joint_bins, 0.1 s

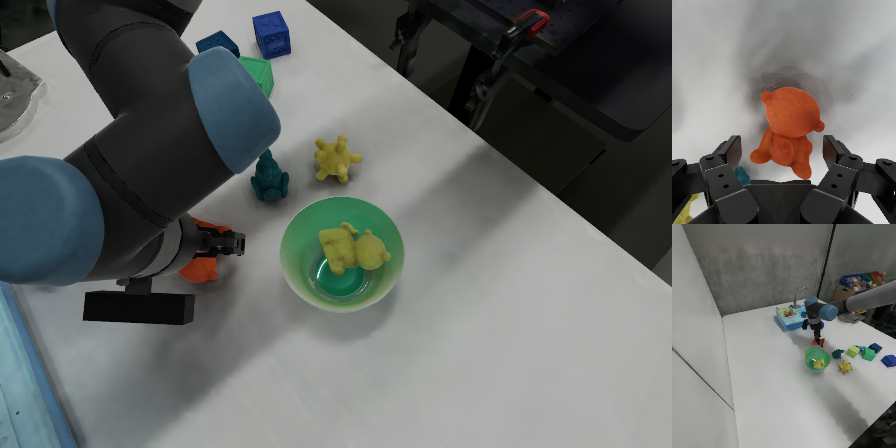R joints -185 -35 73 -114 -106 -49, 701 7 55, -25 -27 -93, 72 -69 0, 72. Camera 713 280 533, -31 -33 -89, -75 66 1

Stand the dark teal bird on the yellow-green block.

124 114 148 115 134 117 247
